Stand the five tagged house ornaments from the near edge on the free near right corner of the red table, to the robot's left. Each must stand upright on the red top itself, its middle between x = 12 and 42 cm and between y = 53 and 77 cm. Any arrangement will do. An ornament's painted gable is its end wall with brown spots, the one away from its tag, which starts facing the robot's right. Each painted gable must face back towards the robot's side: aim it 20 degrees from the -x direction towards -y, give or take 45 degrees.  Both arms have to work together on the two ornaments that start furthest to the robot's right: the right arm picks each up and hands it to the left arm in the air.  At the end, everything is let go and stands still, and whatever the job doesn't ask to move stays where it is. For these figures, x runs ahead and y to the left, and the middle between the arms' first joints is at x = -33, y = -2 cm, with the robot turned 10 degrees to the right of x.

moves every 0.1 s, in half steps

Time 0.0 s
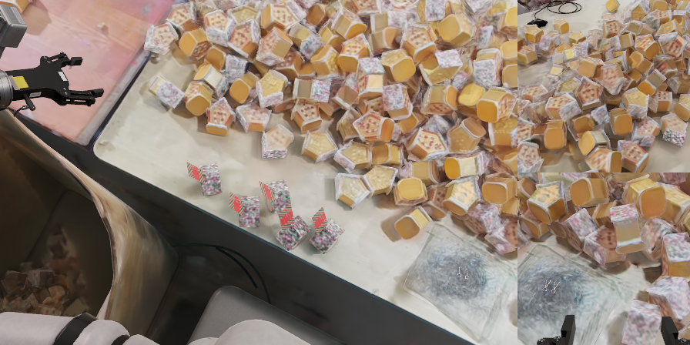C571 R639734255505557582600502493070e569718160 L428701362567559546555501417071e387682252

R483502506496492500493 L510510502
R468502513491484500493 L519518507
R448504520484472499495e549458464 L530530508501504497500
R436504523481466498500e565446459 L537536509e495486504
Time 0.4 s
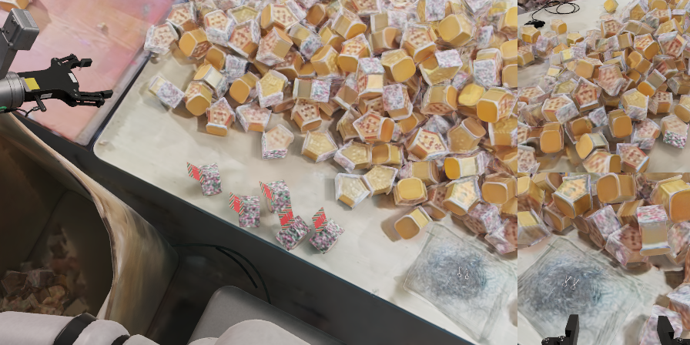C571 R631734258494562578600502506064e576714157 L432705363568557546555501416071e388683253

R432510521479464497500 L540540510e494482505
R432510521479466497500 L539546508498504501500
R431506523480466494500e574442488 L541544507
R432504525481464493500e581432493 L540540510500504500500
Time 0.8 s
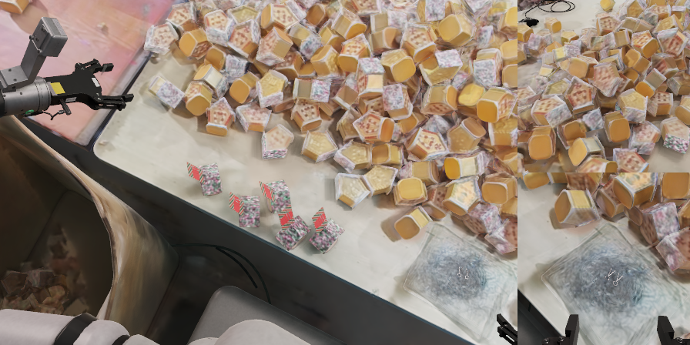C571 R618735262479572566596501529064e589704154 L439714365569557545554501416071e387681254

R432510521479464492500 L543538511
R433508522481464491500 L543538511500504500500
R432502525484464490500e580432529 L540538510499504498500
R434502524483464488500e581420537 L541538512501504497500
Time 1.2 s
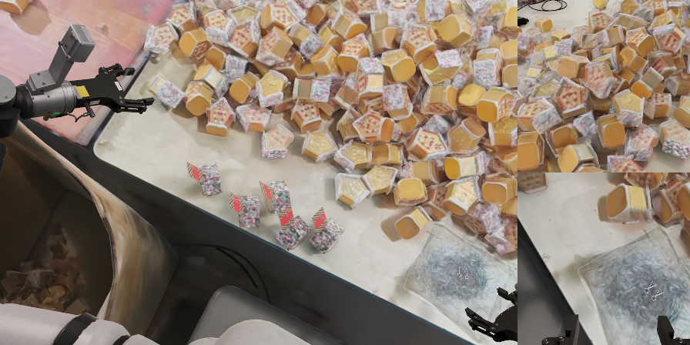C571 R604737267469581549586502551064e603692158 L447721368570556543552501414071e388680258

R437506521482464486500 L540538510500506500500
R437502525484464485500 L541538507500506500500
R438498527486464484500e553460577 L543534506500506500500
R438494529488464484500e539486583 L545536501498508501500
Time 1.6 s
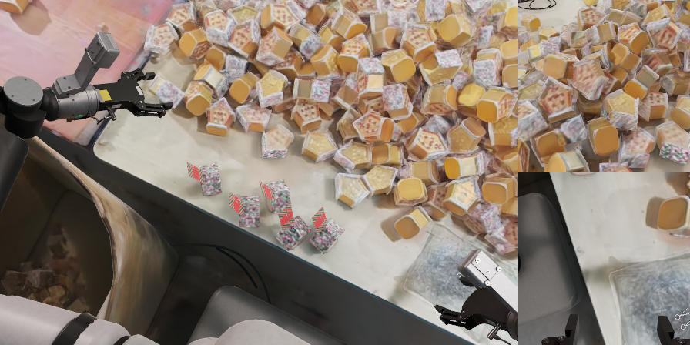C571 R591739270467589530571503571064e615683171 L455729369572556540548500412071e389679264

R442492532490464483500 L547530496497512504500
R434490538493464486500 L548528493498514505500
R432492538494464487500 L543520489499516507500
R432494534493466486500e521474601 L540514481499518507500
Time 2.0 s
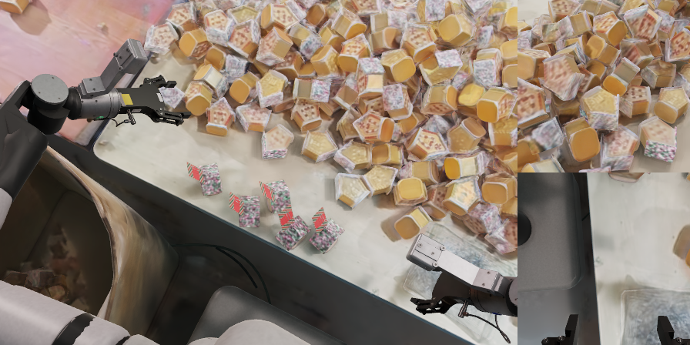C571 R579740275470594517554502584064e618686187 L463734367574559533541500409071e390676269

R436496532493466481500 L534504478499518507500
R439496535495464480500 L528500476497518508500
R438496533498464481500 L526494475497518508500
R439496531497464479500 L523490474497518508500
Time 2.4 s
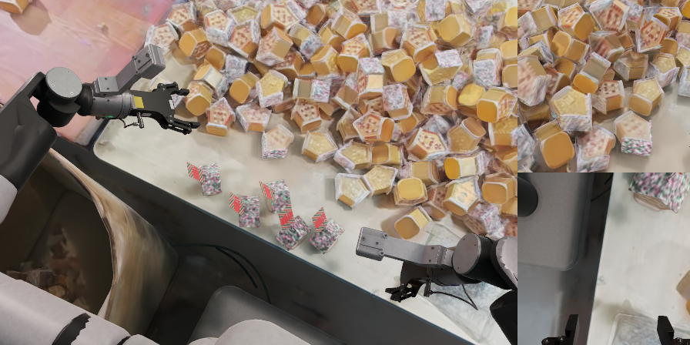C571 R567740280479598506532501595064e620679207 L469735362574564523529500404071e391674273

R438500529497464479500e483448610 L520488471500518509500
R440502528497464479500 L515486471500518509500
R443506529500464480500 L513486467498518510500
R442508527500464480500 L514484469498518510500
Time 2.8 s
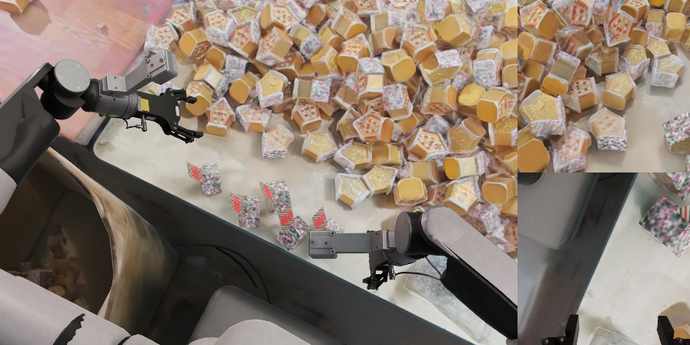C571 R554741285491600500508501600064e615670228 L472733356572568513517500402071e391670275

R443510524501464479500 L514482469500518509500
R443510524503464479500 L512482470500516509500
R444514522503464479500e436456581 L512484468500518509500
R446516521504464480500e431456574 L513486467500518509500
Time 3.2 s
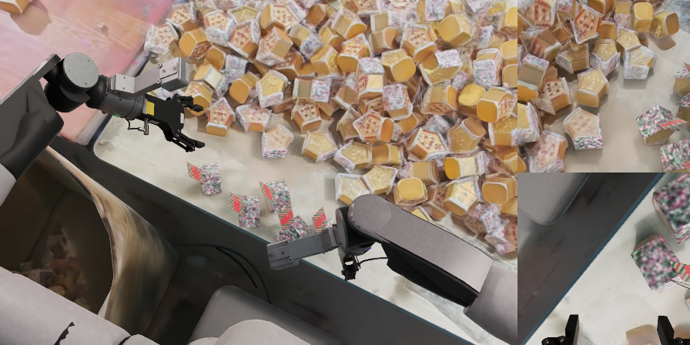C571 R542744290507600501481500598064e603663246 L475730349568573502504500400071e391665277

R451516523506464480500 L515484471500516509500
R451518523506464480500 L514482469501518511500
R448518522507464481500 L515480471502518508500
R448518520507466481500e417464550 L517480470501516506500
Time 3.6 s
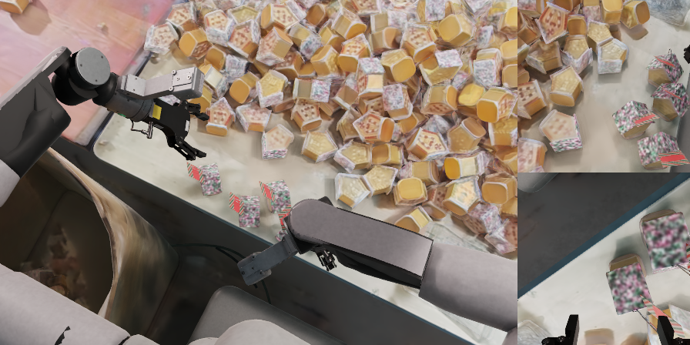C571 R533747294517598508460500592064e591659256 L477727343563578495493500400071e391665278

R451518518508468483500e420458542 L511488482502510504500
R464512521510472484500 L506494493
R471510514507478488500
R482506508504488494500
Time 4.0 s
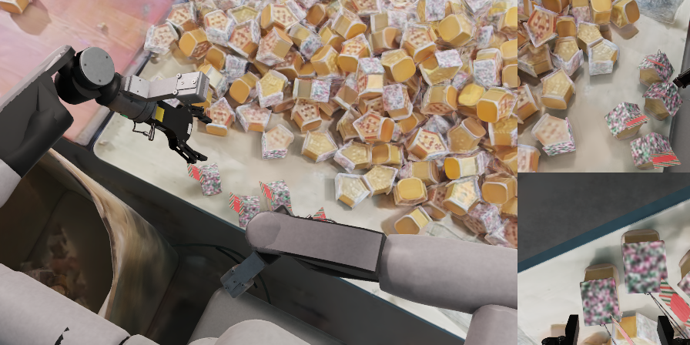C571 R524751297525595517442500582064e577654263 L478726341561579493489500401071e391665278

R486506507505490496500e468476508
R486506509505488496500e467474509 Le500486504
R487504510506488493500 Le500484504
R488504508504492494500
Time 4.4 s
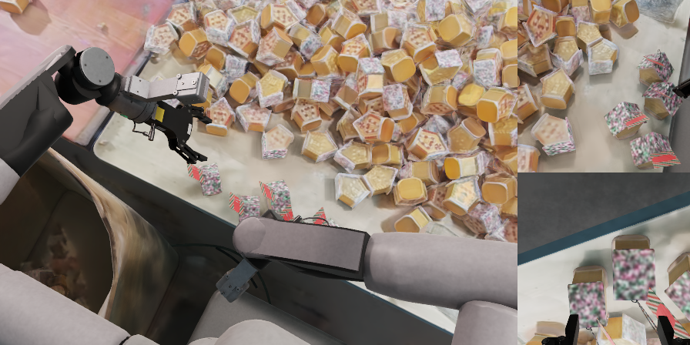C571 R521752299526594521437500578064e571651265 L478726341561579493488500401071e391663279

R489504505503492496500
R492504506503492496500
R492504506503494496500
R491504504503494496500
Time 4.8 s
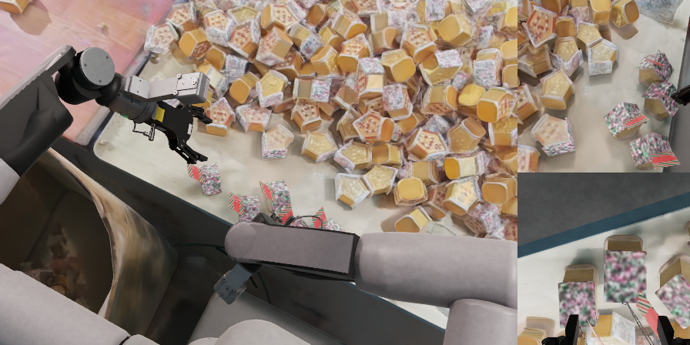C571 R520752300528593525433500575064e569651265 L478726341561579493488500401071e391663279

R492504502
R493502499
hold
hold
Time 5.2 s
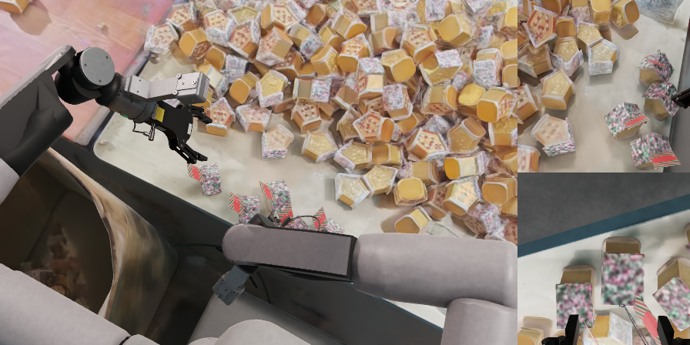C571 R519753300528593525433500574064e569654265 L478726341561579493488500401071e391663279

hold
R496512502
R493524503
R492540502498502501500
R493548499
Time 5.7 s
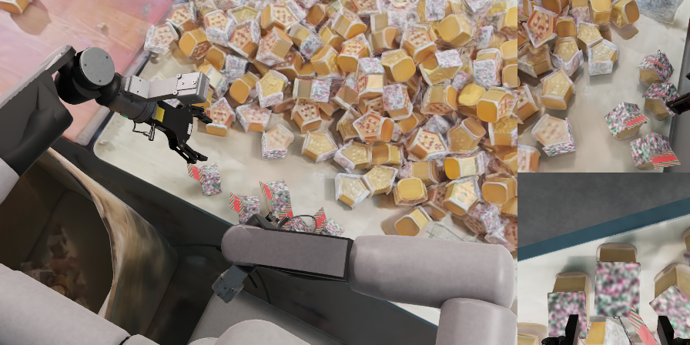C571 R518758302528593526433500574064e569660265 L478726341561579493488500401071e391663279

R496550497
R501544497
R504536498499502498500
R502520499
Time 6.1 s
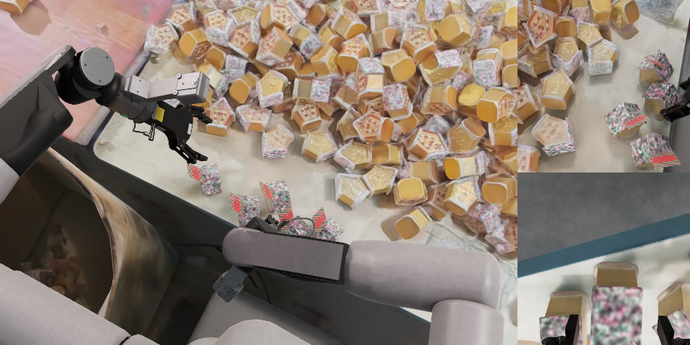C571 R518765302528593525433500574064e568668265 L478726341561579493488500401071e391663279

R498518496
R500516500
R501516497
R502514499
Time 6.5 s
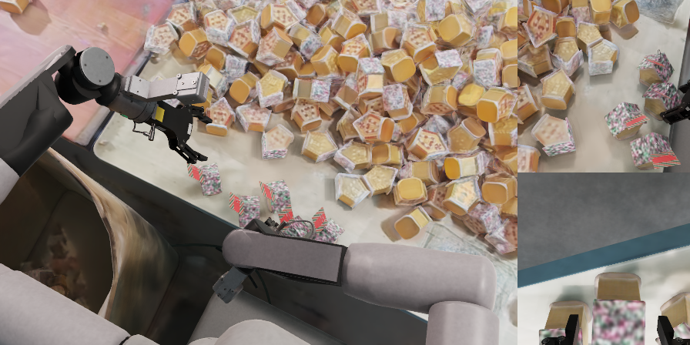C571 R518768301528593525434500575064e568671264 L478726341561579493488500401071e391663279

R503512501
R501512502
R501512502
R502512499
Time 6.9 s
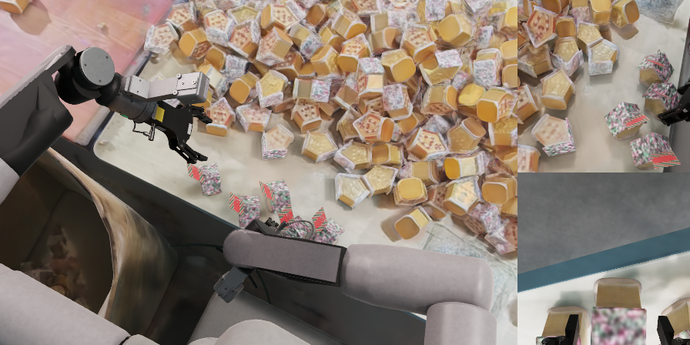C571 R518770302528593525434500575064e568673264 L478726341561579493488500401071e391663279

R502508499
R500504500
hold
hold
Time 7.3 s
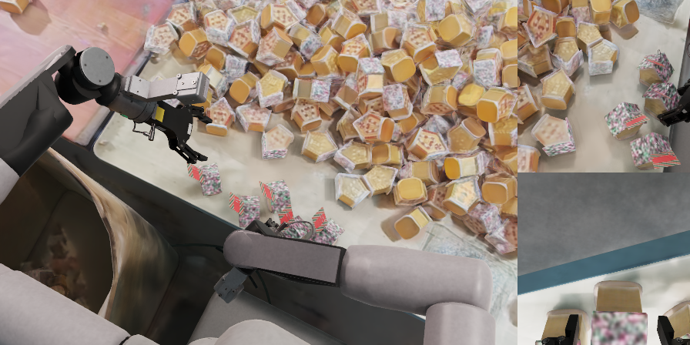C571 R518771302528593525434500575064e568673264 L478726341561579493488500401071e391663279

hold
hold
R500500500500500500460
R500500500500500500460
R500500500500500500460
